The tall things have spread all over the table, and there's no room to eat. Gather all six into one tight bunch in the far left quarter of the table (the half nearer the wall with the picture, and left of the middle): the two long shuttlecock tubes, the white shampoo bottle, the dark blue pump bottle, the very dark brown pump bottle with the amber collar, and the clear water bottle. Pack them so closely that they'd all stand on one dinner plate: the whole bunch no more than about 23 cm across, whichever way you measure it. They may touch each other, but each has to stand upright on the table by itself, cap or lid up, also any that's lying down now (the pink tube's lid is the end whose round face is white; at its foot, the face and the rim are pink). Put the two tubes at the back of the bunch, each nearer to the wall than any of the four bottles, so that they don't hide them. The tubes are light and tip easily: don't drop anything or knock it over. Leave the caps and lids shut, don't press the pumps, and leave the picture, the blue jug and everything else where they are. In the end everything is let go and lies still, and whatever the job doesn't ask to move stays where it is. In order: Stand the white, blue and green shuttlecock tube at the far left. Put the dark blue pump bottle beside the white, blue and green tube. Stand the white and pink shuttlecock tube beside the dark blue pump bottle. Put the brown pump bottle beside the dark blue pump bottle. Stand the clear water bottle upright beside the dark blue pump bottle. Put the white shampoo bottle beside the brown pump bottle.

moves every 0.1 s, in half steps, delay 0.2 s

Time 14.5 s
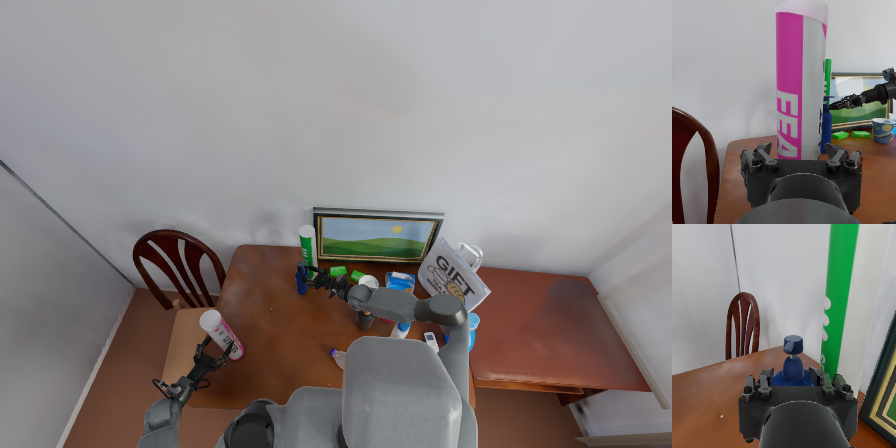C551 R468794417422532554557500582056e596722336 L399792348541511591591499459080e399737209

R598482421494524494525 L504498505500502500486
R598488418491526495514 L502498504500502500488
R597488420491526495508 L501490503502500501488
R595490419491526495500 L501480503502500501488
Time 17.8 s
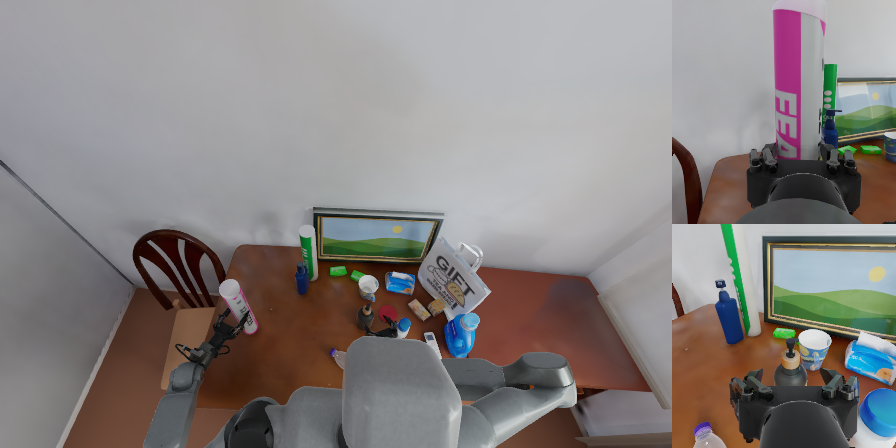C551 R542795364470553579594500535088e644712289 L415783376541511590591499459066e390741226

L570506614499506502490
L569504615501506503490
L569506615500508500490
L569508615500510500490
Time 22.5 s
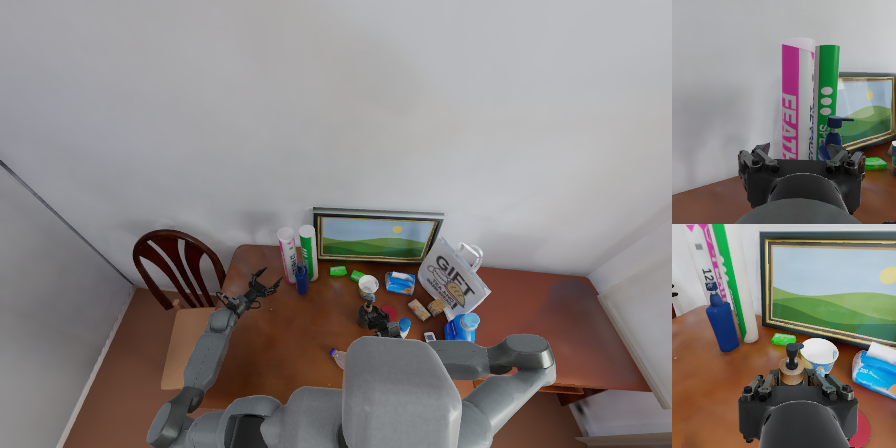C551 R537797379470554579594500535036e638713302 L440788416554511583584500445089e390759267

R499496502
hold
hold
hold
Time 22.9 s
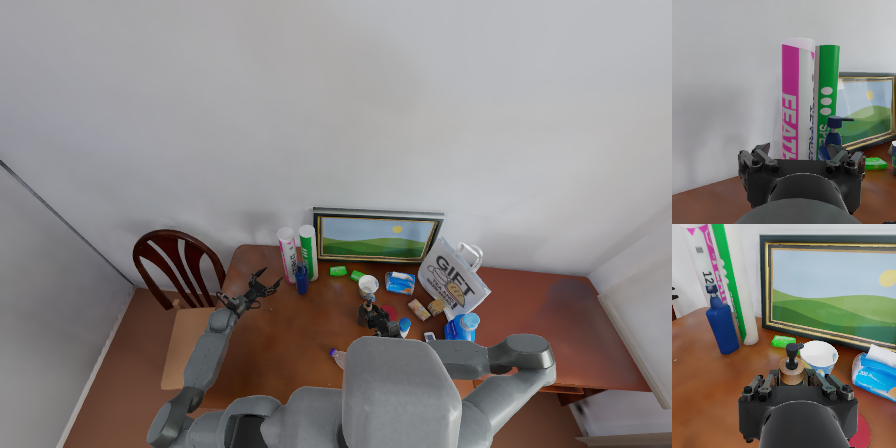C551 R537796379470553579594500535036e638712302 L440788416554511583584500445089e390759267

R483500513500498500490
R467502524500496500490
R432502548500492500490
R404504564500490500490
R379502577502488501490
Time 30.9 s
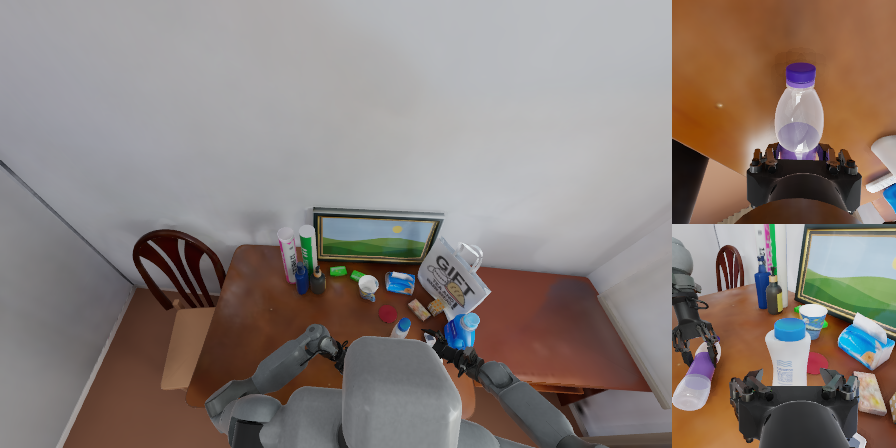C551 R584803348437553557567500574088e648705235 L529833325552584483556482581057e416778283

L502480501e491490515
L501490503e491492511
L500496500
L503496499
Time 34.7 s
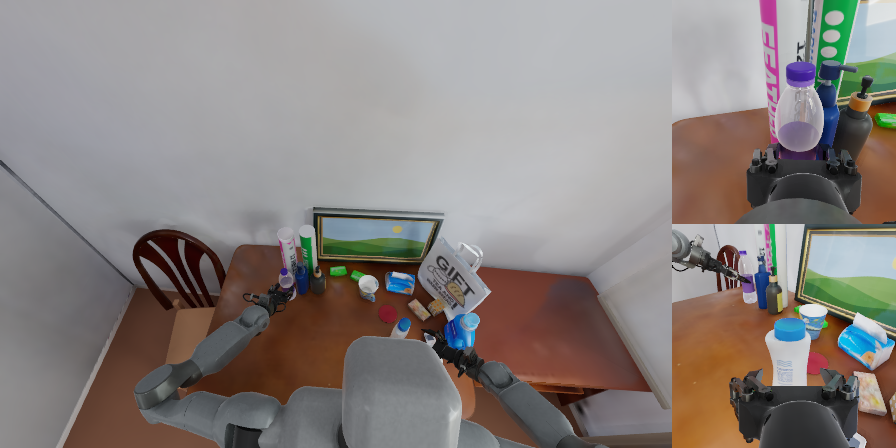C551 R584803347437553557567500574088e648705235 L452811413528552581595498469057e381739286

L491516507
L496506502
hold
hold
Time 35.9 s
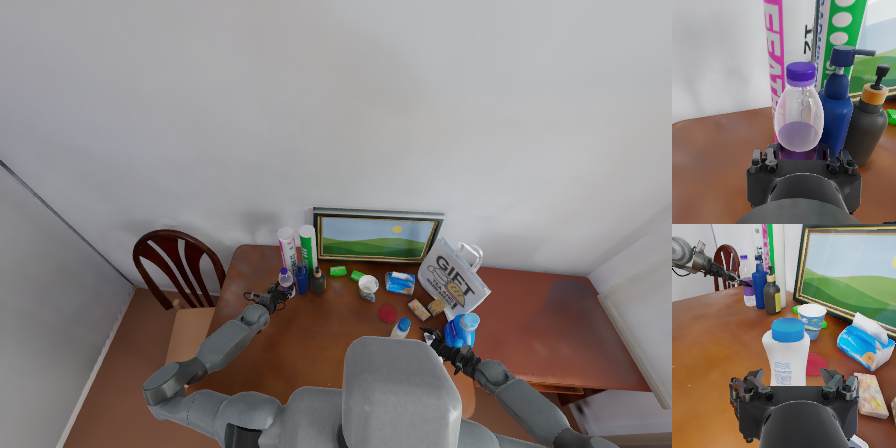C551 R582806351438553558568500573088e649705240 L450816417527551582595499469059e383743288

R449536530 L499504497499500502505
R465526519500496500490 L493492480
R476516509500496500490 L488480462
R491510504498500499473 L478466447504504498500
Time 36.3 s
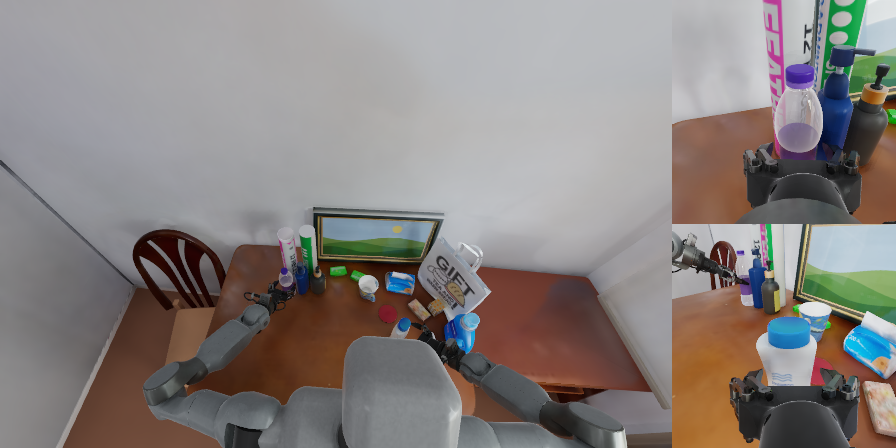C551 R573812358437553558568500574087e651706256 L450816416527551582595500468079e382742288

R493504503500500500478 L475456441509508496500
R497502501500500500484 L459456455517518494500
R498504499500500500484 L454454472525528489500
R500494500498500499485 L436454490523522493507
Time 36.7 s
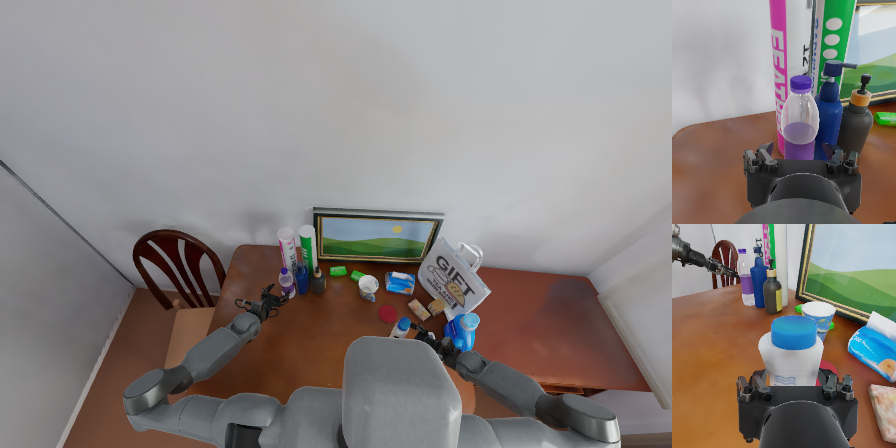C551 R571814359437552557567500574075e651706261 L446807407533545583593499463079e376731281

R500484500 L434454498516514496507
R500466500 L451452504508506498508
R498450503 L460458504
R497446512505500503490 L483474501
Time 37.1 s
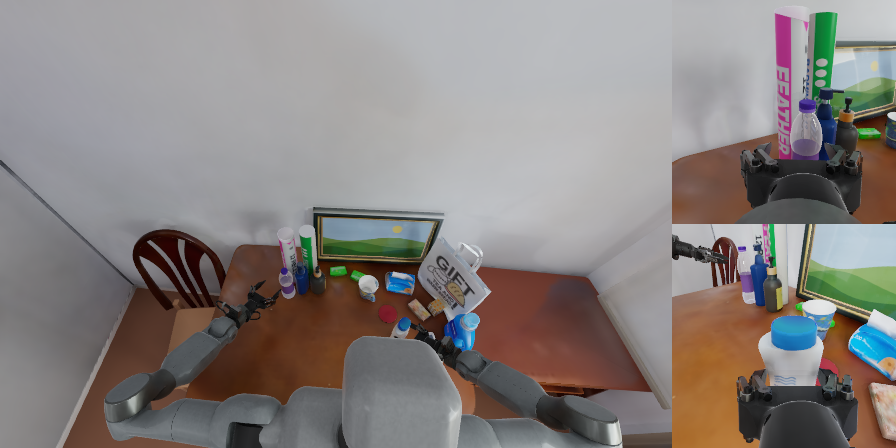C551 R572813358437555556567501574075e651706259 L437796405548530583587500450085e373721276

R496454514506500501490 L496490502
R498472511
R497480510
R498486508
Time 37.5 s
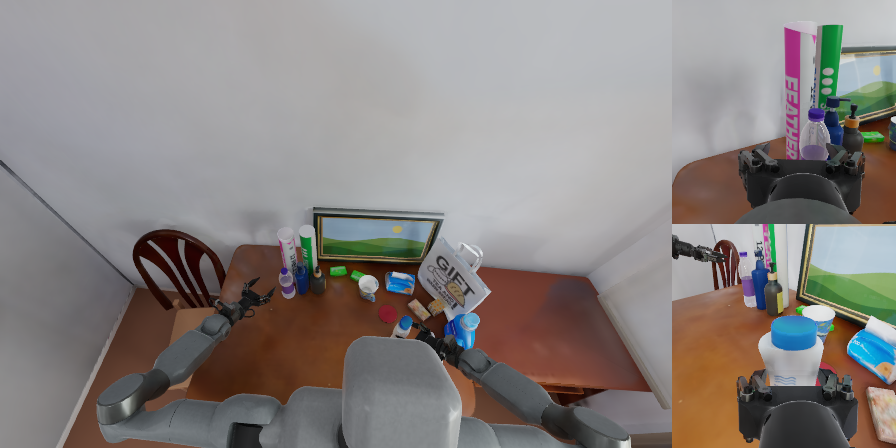C551 R572808358438555556567501574075e651706253 L433792405548529583587501450089e372717275

R498486508
R498486508
R498486508
R496488507
R496492502
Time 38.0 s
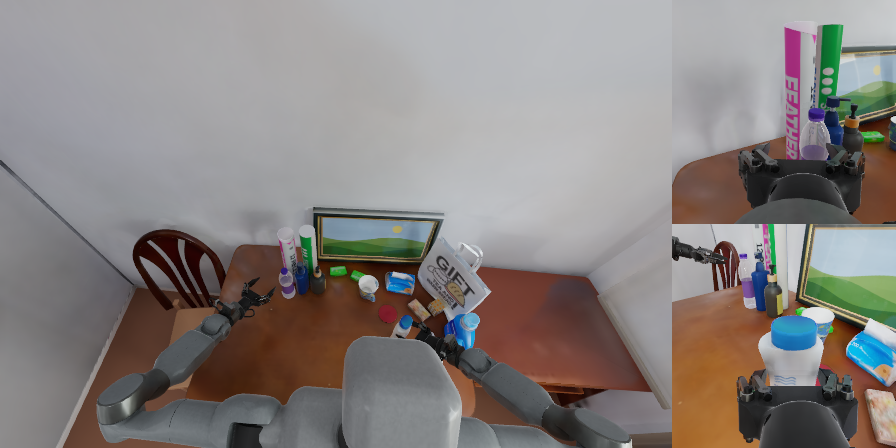C551 R572807358438554556567501574075e651706252 L433792405548529583587500450089e372717275

R499496502
hold
hold
hold
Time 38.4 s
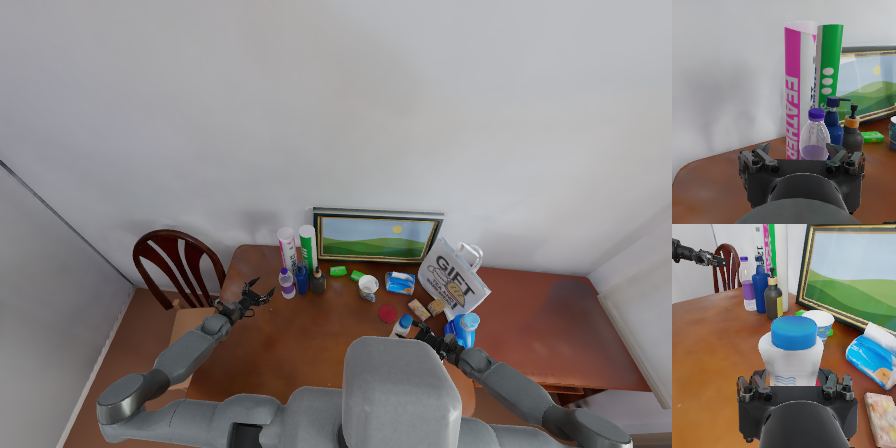C551 R571805359437553557567500574075e651706253 L433792405548530583587500450089e372717275

R483500506
R464500509500502500490
R425502513499504502490
R396506515499504502490
R368508514497504501490
R355510516496504502490
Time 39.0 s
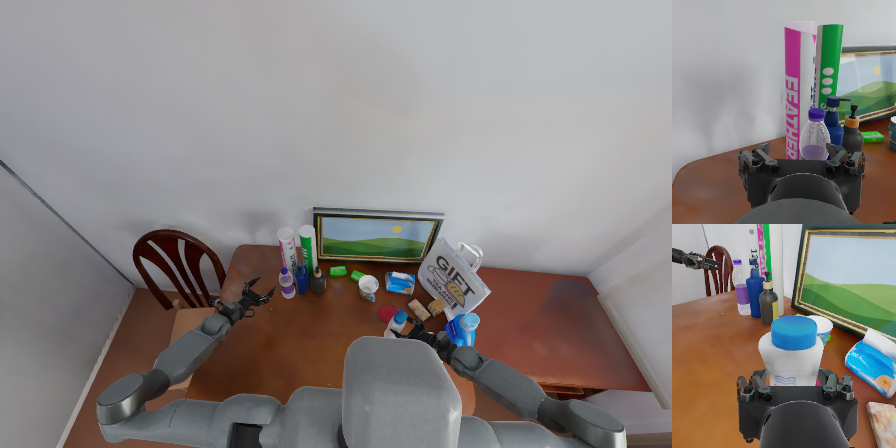C551 R564805364440552561571499571075e651706260 L433792405548530583587500450089e372717275

R346508515496502502490
R347508518497502501490
R346506520499500502490
R346506520499502502490
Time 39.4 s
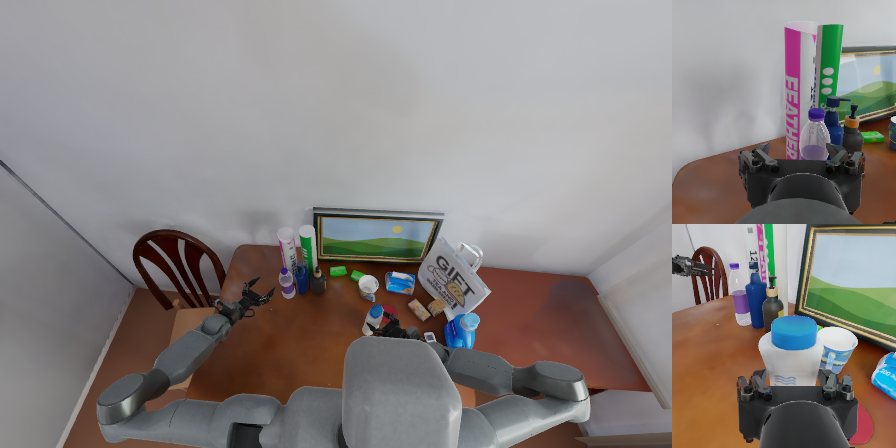C551 R540806371445553565576500565075e645710285 L433792405548530583587500450089e372717275

R348506524500504500490
R349506526500504500490
R349504531499504502490
R355504537501506503490
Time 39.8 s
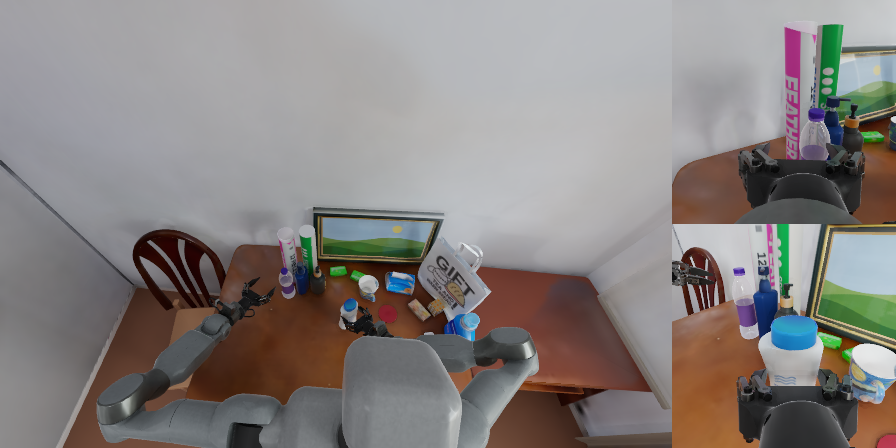C551 R514807378450553568580500559075e629720311 L433792405548530583587500450089e372717275

R361502550502510501490
R368506557500512500490
R382504569502512501490
R397504578502510501490
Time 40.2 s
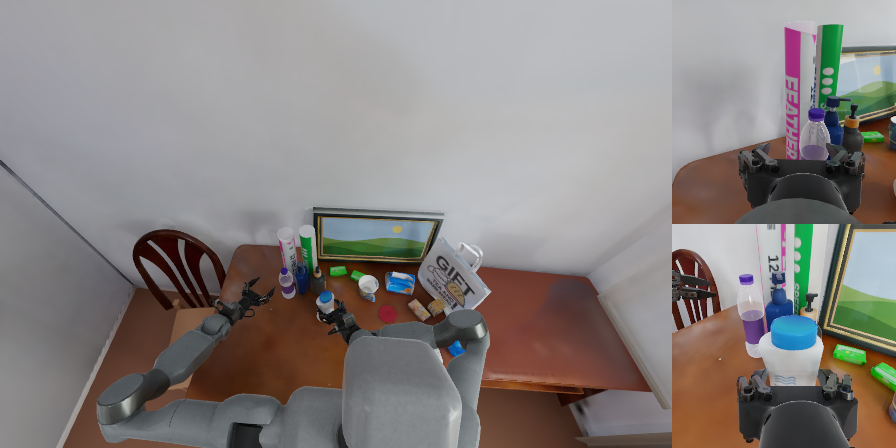C551 R489808388456554572585500552075e606730328 L433792405548530583587500450089e372717275

R426514565500506500490
R442522550500504500490e440538504
R468530523e465540493
R483532506
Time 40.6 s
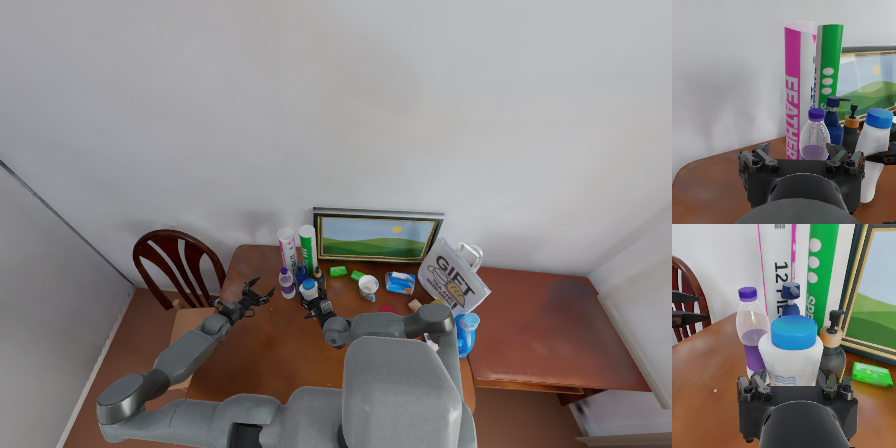C551 R473809403461553575589500546075e587735335 L433792405548530583587500450089e372717275

R492522498
R495508497
R494502494
R496504495
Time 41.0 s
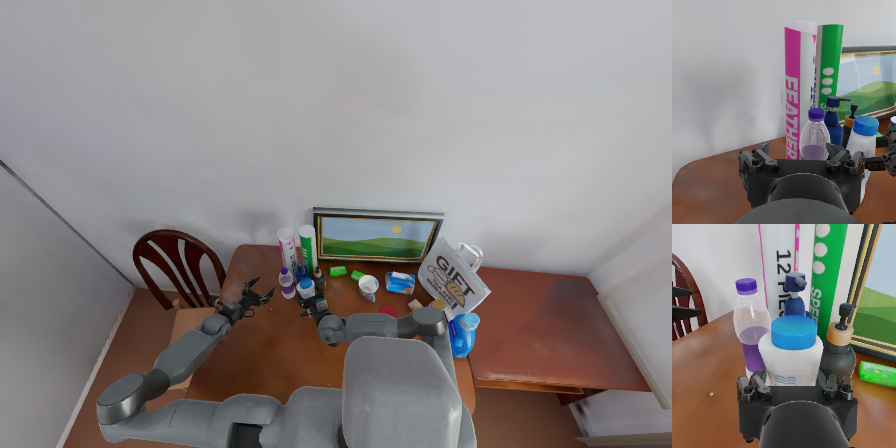C551 R470814406462553576589500545075e583740334 L433792405548530583587500450089e372717275

R496504495
R496502495
R496502495
R497502498
hold
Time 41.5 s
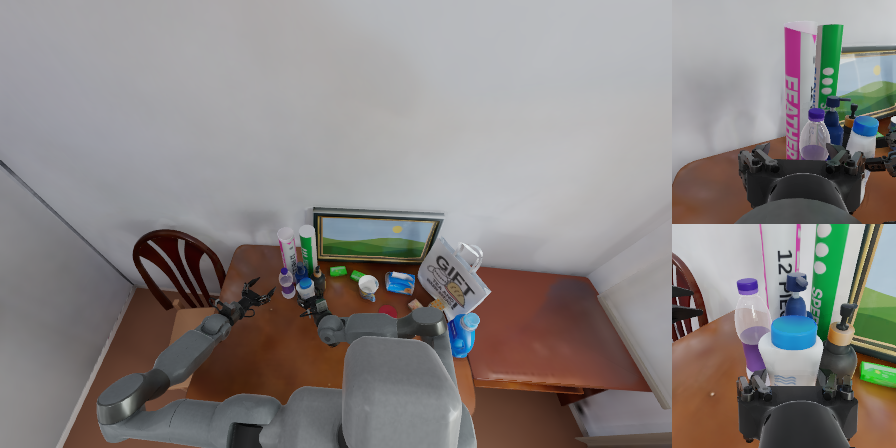C551 R470814406462553576589500545075e583740334 L433792405548530583587500450089e372717275

hold
hold
hold
R500502500500500500515
R503502499500500500515
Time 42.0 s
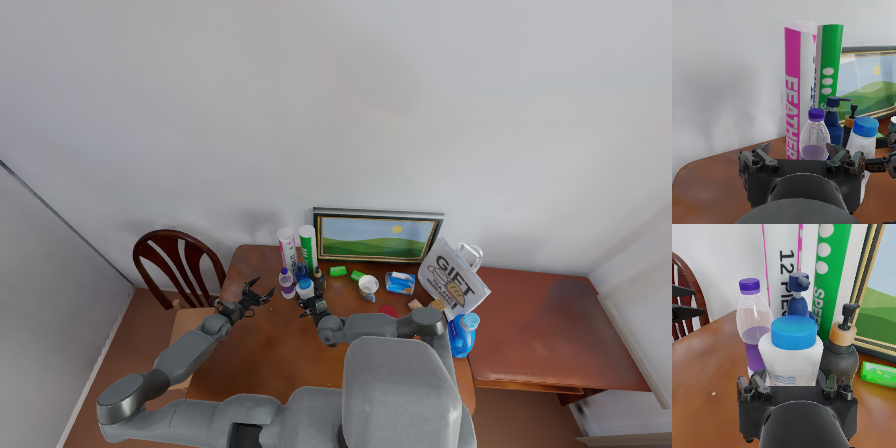C551 R469814405461553575589500545075e583740334 L433792405548530583587500450089e372717275

R503502499500500500512
hold
hold
hold
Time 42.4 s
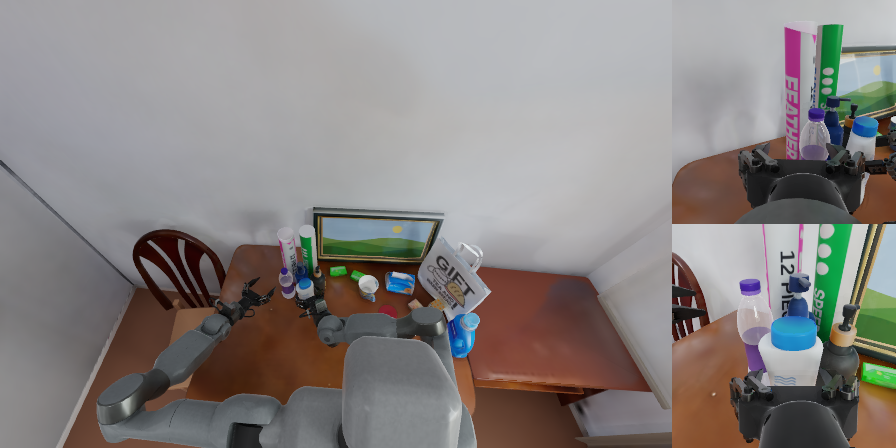C551 R469813405461553576589500546088e583740334 L433792405548530583587500450089e372717275

hold
R508494486
R513486475
R525468454
R534452439
R538446429
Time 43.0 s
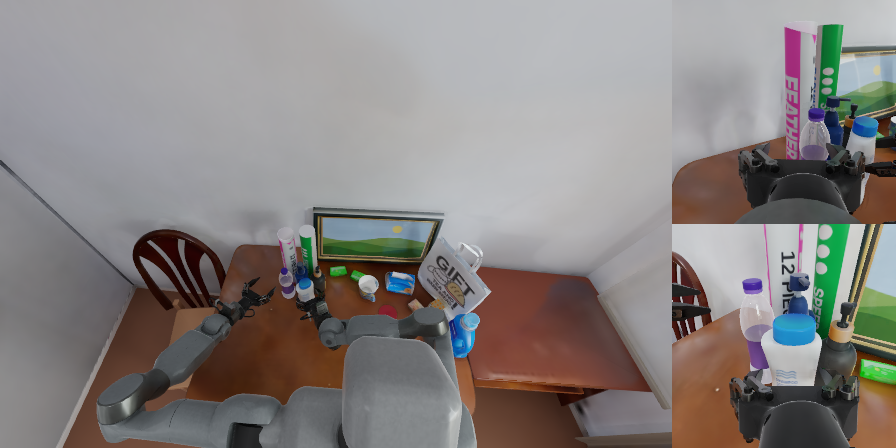C551 R471812401461553575589500545088e585740333 L433792405548530583587500450089e372717275

R539446428e554492483
R532458447e542498483
R522472464
R512486484
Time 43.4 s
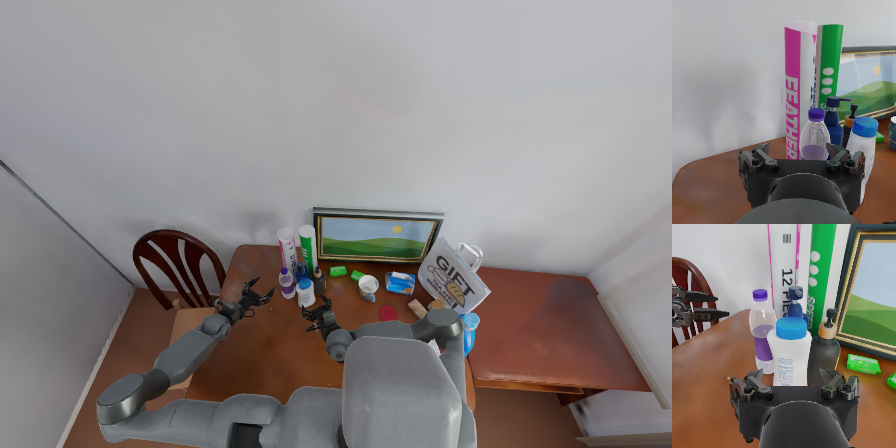C551 R478802388461553575589500546088e594737331 L433792405548530583587500450089e372717275

R502494497
R502496504
R501496503
R501496503
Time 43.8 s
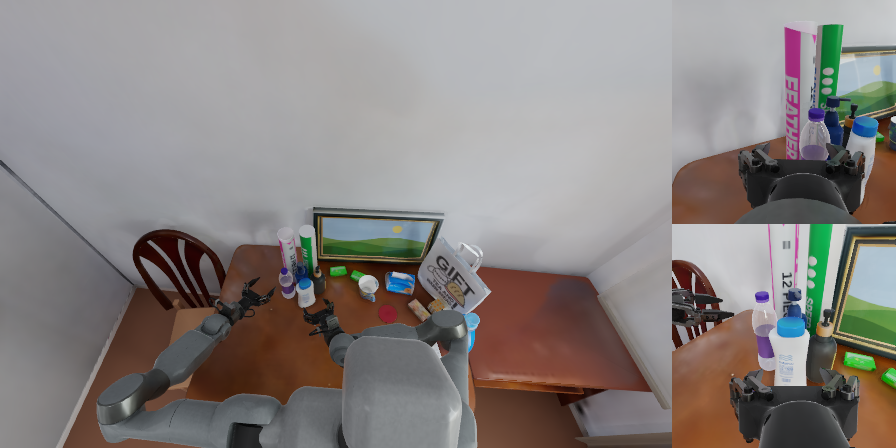C551 R480800384461553575589501546088e597737330 L433792405548530583587500450089e372717275

R501496503
hold
hold
hold
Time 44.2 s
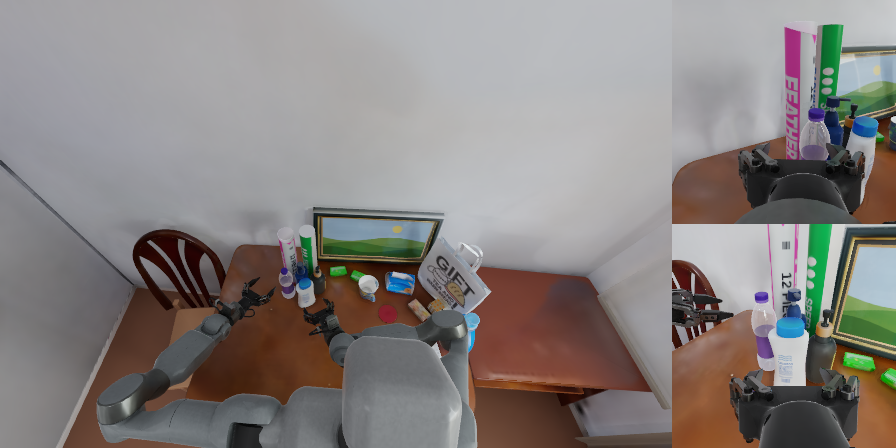C551 R480800384461553575589500546088e597737330 L433792405548530583587500450089e372717275

hold
hold
hold
hold
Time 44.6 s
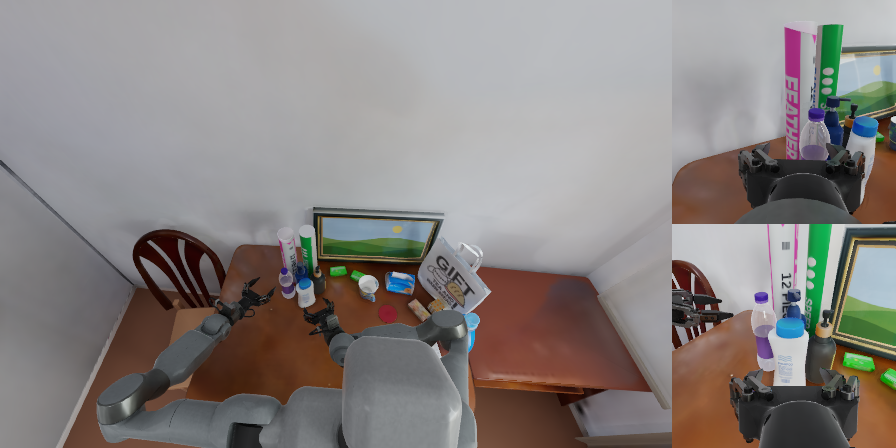C551 R480800384461553575589500545088e597737330 L433792405548530583587500450089e372717275

hold
hold
hold
hold
